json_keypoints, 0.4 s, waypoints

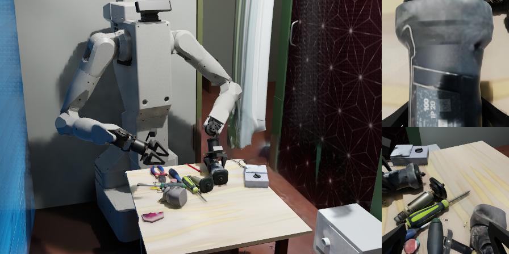R 489 -120 163, 53 75 -40, 81 -58 0, 89. L 469 161 28, 52 -19 -84, -35 -94 -1, 64. Camera 1925 -765 881, -83 45 -34, 48 88 0
{"right": {"points": [425.3, -209.6, 211.2, 444.9, -88.3, 163.4, 533.7, -151.8, 163.5]}, "left": {"points": [407.0, 183.1, 128.2, 454.1, 121.7, 27.4, 483.6, 200.0, 28.3]}}

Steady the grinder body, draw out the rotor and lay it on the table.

{"right": {"points": [470.1, -189.3, 220.5, 459.5, -67.4, 171.4, 561.2, -107.4, 171.8]}, "left": {"points": [381.5, 200.3, 166.2, 447.5, 143.4, 80.9, 466.2, 181.9, 80.5]}}
